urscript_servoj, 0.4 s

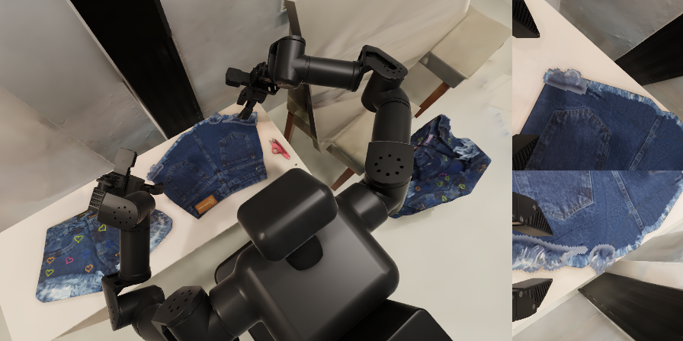R joints -69 -56 71 -101 -57 62 25, 525 -206 69, 23 34 -91, 82 -57 0, 55. L joints -29 36 -28 -114 -45 74 -92, 492 220 81, 32 -24 -92, -81 -57 -13, 108. Camera 36 84 1038, 25 -19 -95, -60 -80 0
servoj([-1.2129, -0.9817, 1.2465, -1.7605, -0.9936, 1.0904, 0.4309]) # right
rq_move(126) # right
servoj([-0.5008, 0.6319, -0.4820, -1.9958, -0.7919, 1.2873, -1.5981]) # left
rq_move(0) # left

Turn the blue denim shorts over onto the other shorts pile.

rq_move(123) # right
servoj([-0.6499, 0.5664, -0.6411, -1.8299, -0.7067, 1.2595, -1.5929]) # left
